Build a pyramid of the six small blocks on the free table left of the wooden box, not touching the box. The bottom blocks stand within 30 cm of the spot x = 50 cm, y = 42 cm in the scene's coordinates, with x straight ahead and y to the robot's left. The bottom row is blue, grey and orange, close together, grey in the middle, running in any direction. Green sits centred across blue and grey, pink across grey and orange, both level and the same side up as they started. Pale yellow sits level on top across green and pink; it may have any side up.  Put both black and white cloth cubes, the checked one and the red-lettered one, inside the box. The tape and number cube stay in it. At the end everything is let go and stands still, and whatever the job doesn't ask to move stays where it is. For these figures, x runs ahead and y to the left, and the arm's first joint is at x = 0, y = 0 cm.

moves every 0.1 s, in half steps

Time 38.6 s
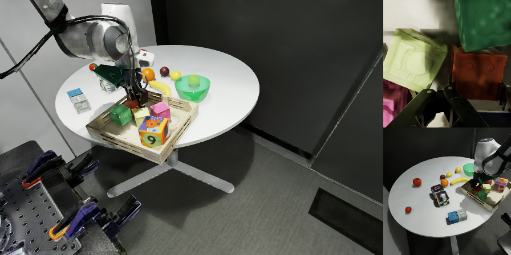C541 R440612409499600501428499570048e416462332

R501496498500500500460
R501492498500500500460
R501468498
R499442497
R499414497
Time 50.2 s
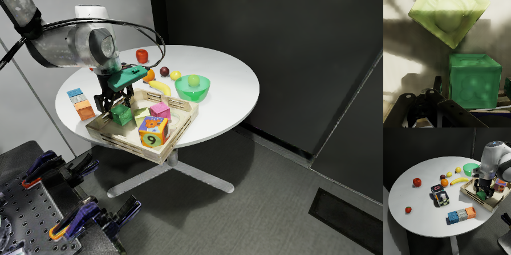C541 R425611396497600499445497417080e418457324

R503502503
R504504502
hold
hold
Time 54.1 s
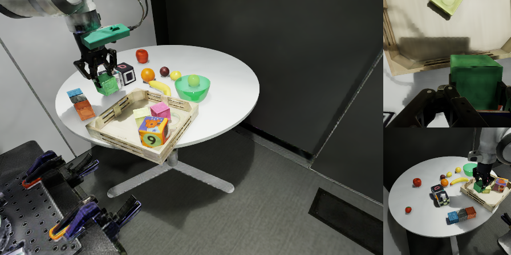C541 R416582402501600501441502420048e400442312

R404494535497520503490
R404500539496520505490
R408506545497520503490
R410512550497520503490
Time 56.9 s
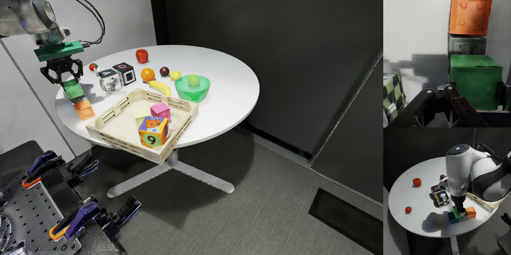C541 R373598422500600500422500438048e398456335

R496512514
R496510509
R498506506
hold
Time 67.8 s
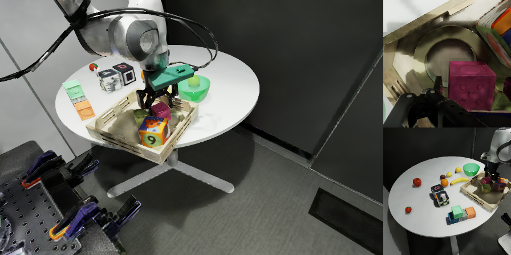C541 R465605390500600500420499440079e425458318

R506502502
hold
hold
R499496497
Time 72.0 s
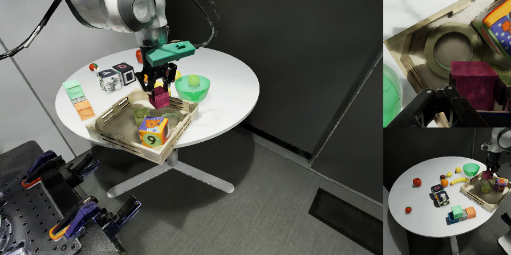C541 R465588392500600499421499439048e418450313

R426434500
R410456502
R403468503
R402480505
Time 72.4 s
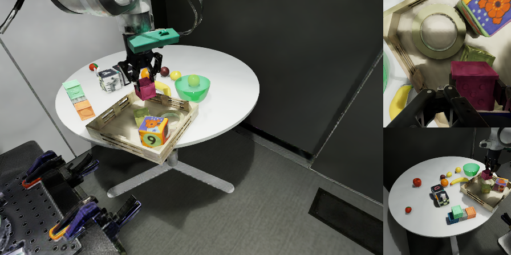C541 R453582394499600499422499437048e410445310

R400486509
R399490511501506498490
R400494513503506499490
R402496514503506497490
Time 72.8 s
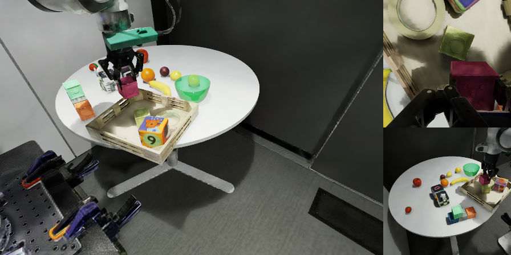C541 R438581396498600498423497436048e405443310

R405500518503506497490
R406502520506508496490
R405506522506508496490
R407508523508506497490
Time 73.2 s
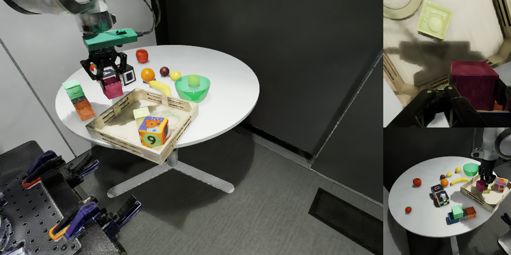C541 R423583398498600497423496437048e401442311

R407510523508506497490
R409512524506506496490
R409514524506506496490
R410516526506506496490
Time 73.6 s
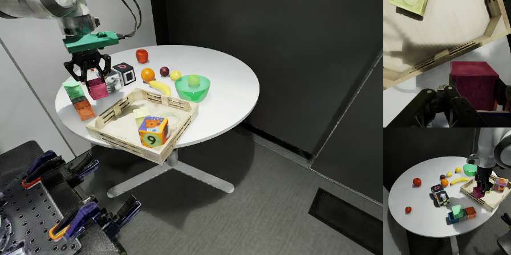C541 R409585399498600496423496437048e398442313

R412520527506504496490
R411526529508504497490
R410532531508504497490
R436528527507504499490
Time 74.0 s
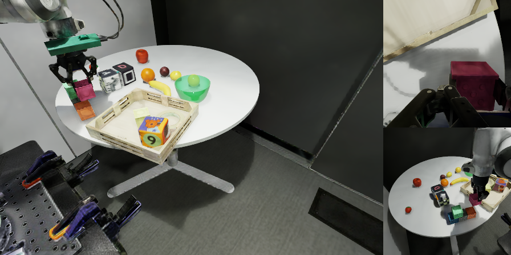C541 R396587401499600497423497437048e396443316

R443532525507504499490
R452534525507506499490
R454534526507506499490
R464528523506504501490
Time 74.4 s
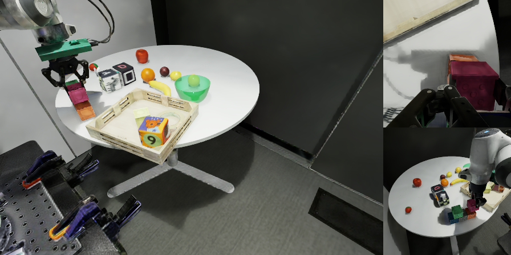C541 R388591402499600497423498437048e396445319

R474526530506504501490
R484524537507504499490
R487524540507506499490
R487524540505506498490
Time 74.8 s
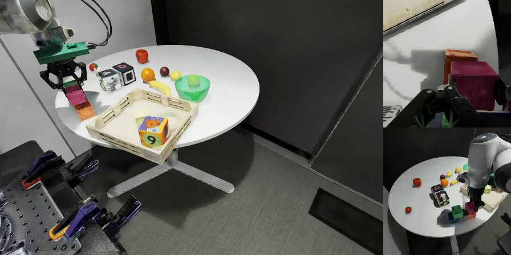C541 R386594403499600497423498437048e396446322

R487522540504504500490
R487522540504504500490
R488520538504504500490
R491520535504504500490
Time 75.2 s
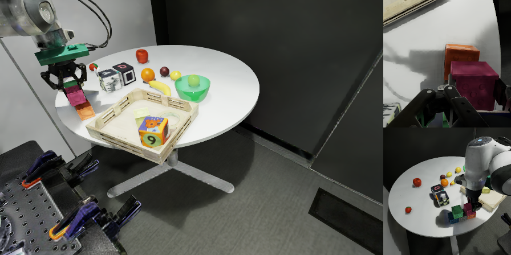C541 R384595406499600497423497437048e397448324

R494516530505504498490
R497514527505504498490
R499510523505504498490
R499508523505504498490
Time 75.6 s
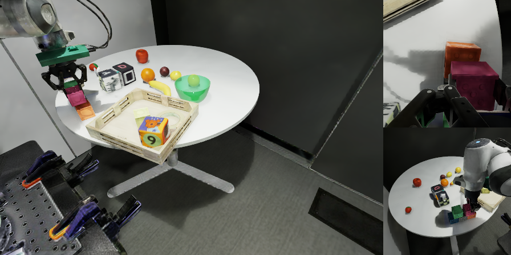C541 R384596407499600497423497437048e398449326

R499508523505504498490
R499508522505504498490
R496508518504504500490
R496506514
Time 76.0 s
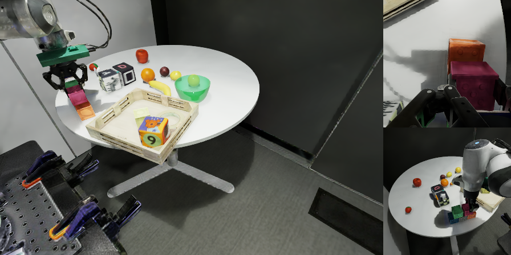C541 R383597409499600499422499438048e397449327

R499504508
hold
hold
hold
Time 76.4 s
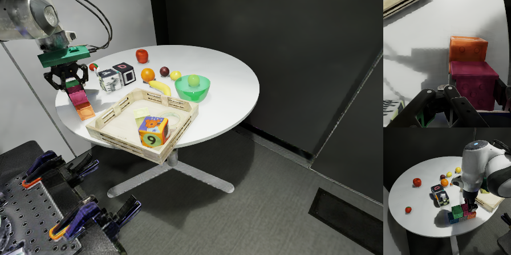C541 R383598410499600500421499438048e398450328

hold
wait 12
R499498497500500500533
R499498497500500500533
R499494497500500500533
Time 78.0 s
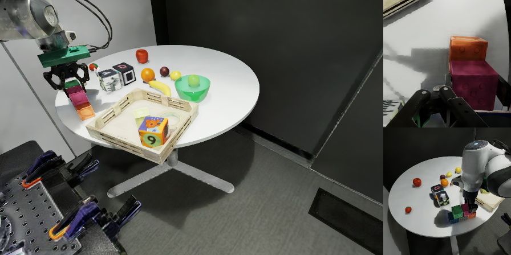C541 R383597410499600500421499438062e398450327

R499492497500500500524
R499466497500500500514
R500442496500500500505
R504420491
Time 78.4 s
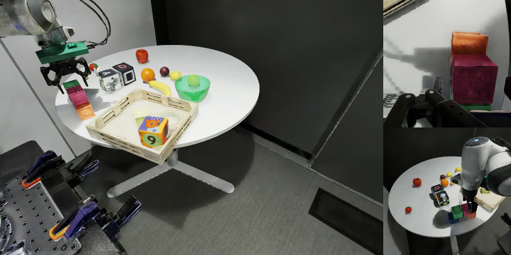C541 R383593412499600502421500439081e396448325

R512406483
R534410471496502500500
R554420462496506500500
R572442455496508500500
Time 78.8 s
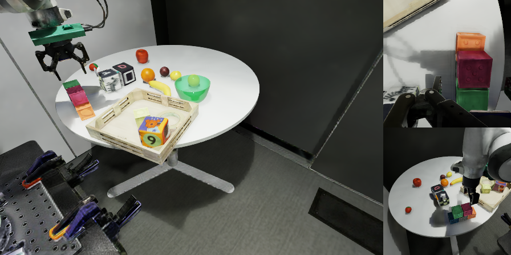C541 R388581411500600502419501441081e392443317

R584460452495508502500
R587480451495508502500
R588490453494508504500
R587500455494508504500
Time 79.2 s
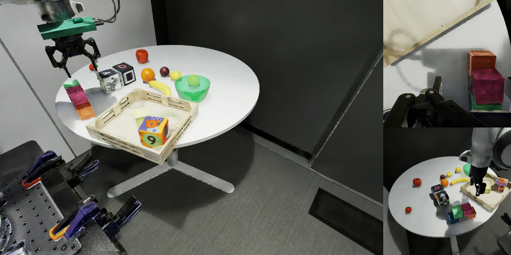C541 R401577406501600502416502446081e391440311

R588506458496508505500
R587512460496510505500
R587514461498510506500
R585520465498510506500
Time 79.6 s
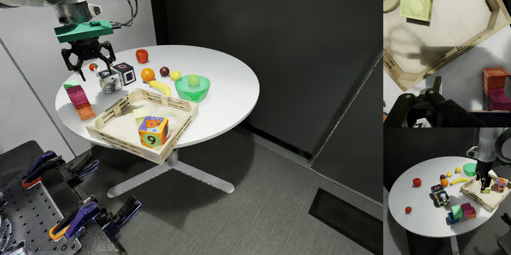C541 R415578401502600500413501452081e394440310

R584524467500508504500
R583532471500508504500
R581538474500508504500
R582546477500508504500
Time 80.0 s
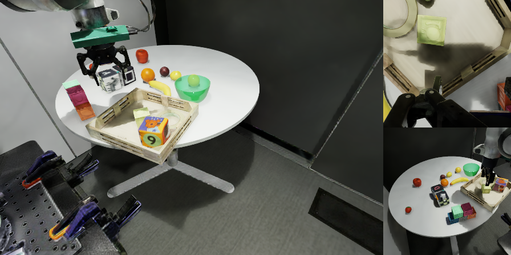C541 R428580396501600499409501458081e397441309

R583552480500508504500
R561542490
R557544494500502504500
R551542498500502504500
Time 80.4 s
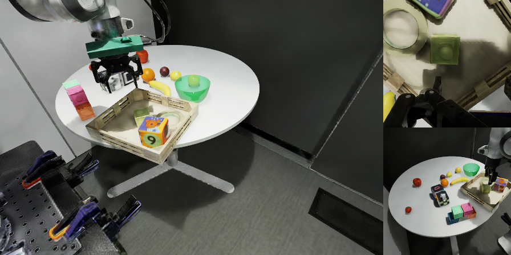C541 R437585393501600499407501462081e402442311

R551542498
R541536501
R535538504501500503500
R528538506
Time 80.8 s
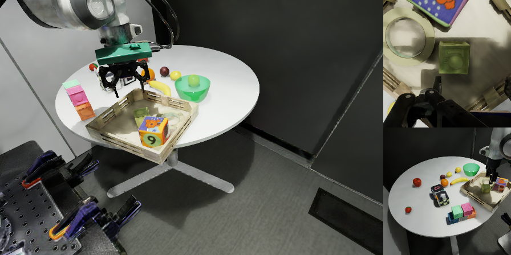C541 R442588391501600499407500464081e406444312

R526538505
R524536506
R522534505
R522532505501500503500
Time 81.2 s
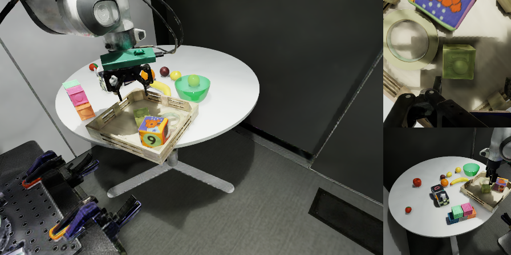C541 R444592391500600499407500464081e408446314

R522532505
R522532505
R517526505
R515522506
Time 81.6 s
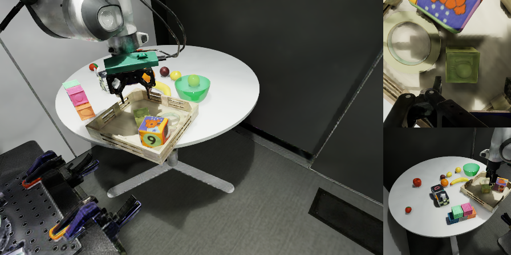C541 R445594391500600500406500465081e410447314

R512518507
R510516507
R511516505
R511516505
R509514504
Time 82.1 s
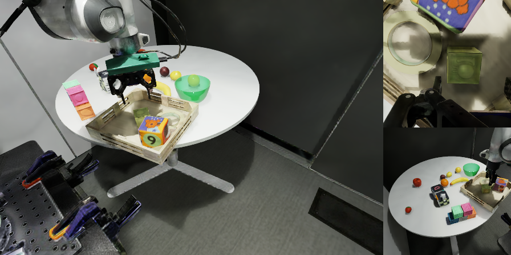C541 R446595391500600500406500465081e411448315

R507512505
R505506504
hold
hold
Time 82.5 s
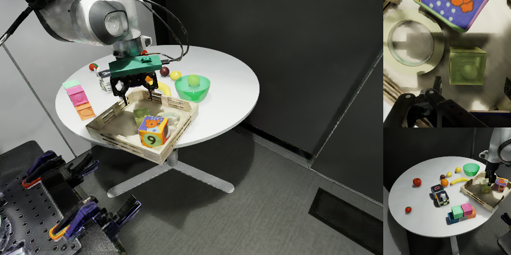C541 R447596392499600500406499465081e413449316

R499496497
R499496497
R497496497
R497496497
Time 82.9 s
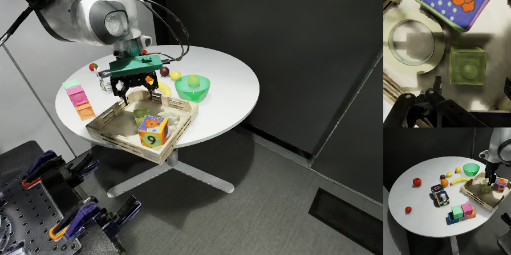C541 R447596392499600500407499464081e413449316

R497496497
R497496497
R497496497
R497496497
R497496497
R497496497
R497496497
R498498495
R498500495
R496500494
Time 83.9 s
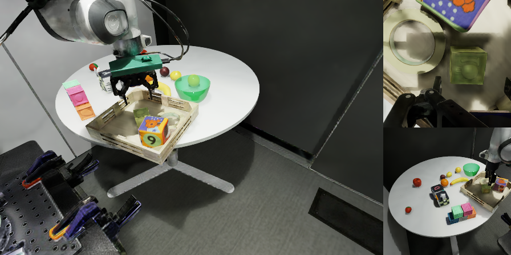C541 R447596392500600500407500464081e412449316

R497500497
hold
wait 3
R500526504
R502546505500502500500
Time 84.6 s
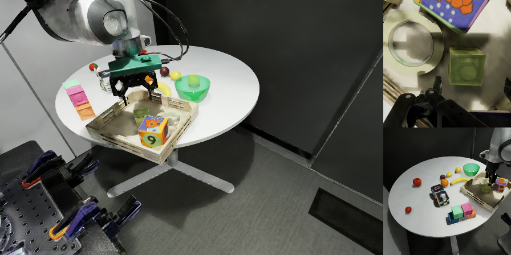C541 R447596391499600500407499464081e412449316

R501550507
R504560511
R505562513
R505558518
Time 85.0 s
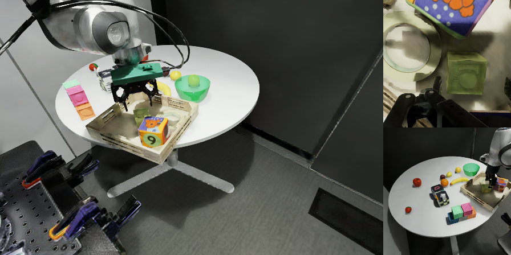C541 R446602390498600500407498463081e415451318

R506554520501506498500
R507544523501506498500
R510538522501506498500
R509536519500506496500
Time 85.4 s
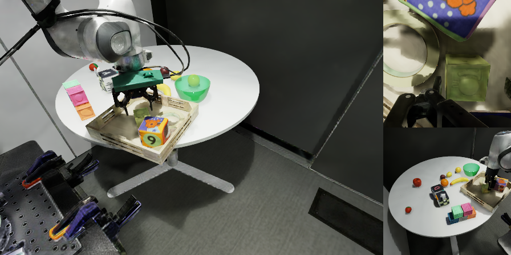C541 R446606390498600500407498464081e417453320

R508536517500504496500
R506538516
R504538515
R506532516
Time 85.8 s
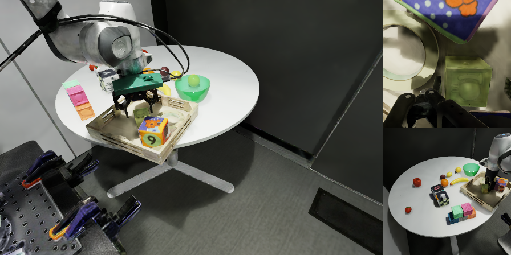C541 R446609390498600500407498464081e418455321

R508526517
R508522517
R510518517
R506516516
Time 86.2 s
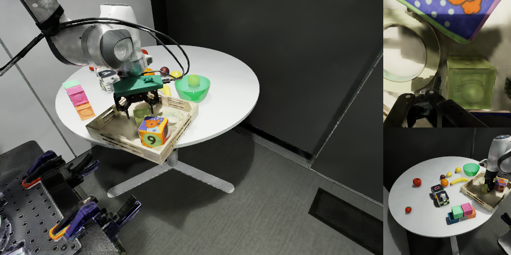C541 R446610391499600500406499465081e419456323

R504514511
R502508505
hold
hold
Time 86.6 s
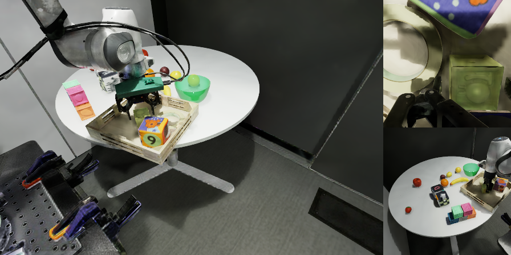C541 R447612392500600500406499465081e419457324

R501496498
R499496497
R499496497
R499496497
R499496497
R499496497
R499496497
R499496497
R499496497
R499496497
R499496497
R499496497
R497498497
R497498497
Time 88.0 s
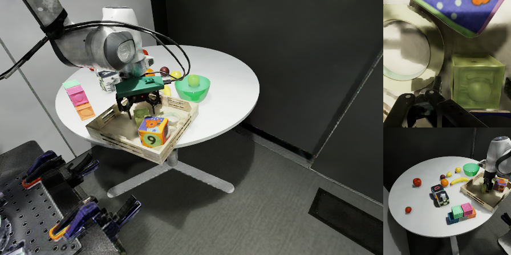C541 R447612392500600500406500466081e419457324

R497500497
R497500497
R497500497
hold
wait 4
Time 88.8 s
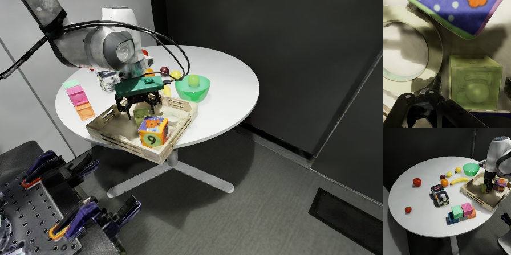C541 R447612392500600500406500465081e419457324

R500500500500500500460
R500500500500500500460
R500500500500500500460
R500500500500500500460
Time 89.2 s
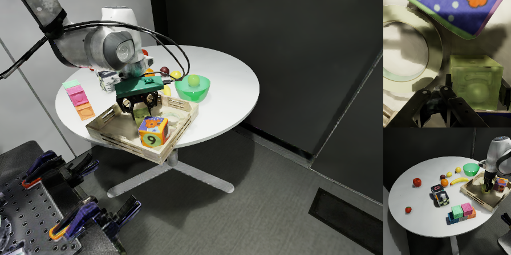C541 R447611392500600500406500465052e419457324

R500500500500500500460
R500502500499500502460
R500498500499500502460
R500494500499500502460
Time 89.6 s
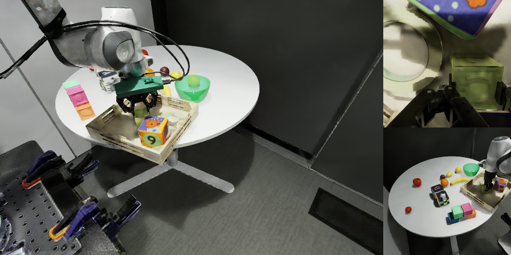C541 R447611392500600500406500465048e419457324

R499470502
R499444502
R488422503
R474410504499496502490
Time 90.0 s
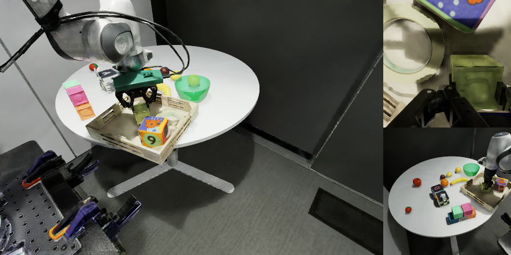C541 R447605393500600500406500466048e417454321

R453410508499492502490
R440416509499490502490
R429428513499488502490
R425436513498488504490
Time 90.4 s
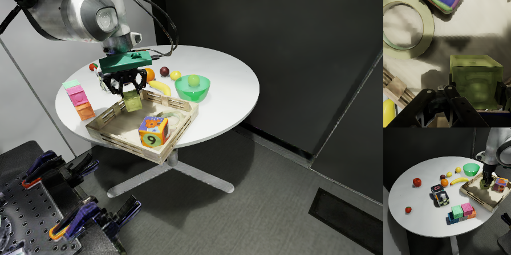C541 R438594396501600501408501462048e409448317

R423444517498488504490
R420448519498488504490
R418452523498488504490
R414454526498488504490
